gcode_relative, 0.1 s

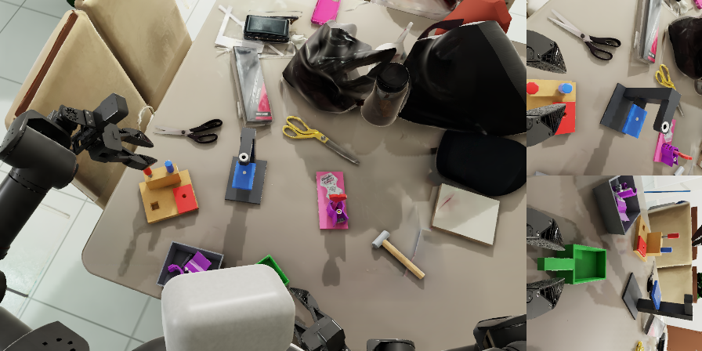R 233 -106 33, 70 59 -41, 64 -77 0, 36. L 528 247 184, 24 -56 -79, -93 -38 -1, 39. Camera 32 -48 1164, 42 2 -91, 7 -100 1

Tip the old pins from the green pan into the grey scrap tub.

T1 G91 G1 X0.7 Y0.5 Z1.2 A0.1 B-0.1 C0.0 S38.3
T2 G91 G1 X0.0 Y0.0 Z0.0 A0.0 B0.0 C0.0 S40.1
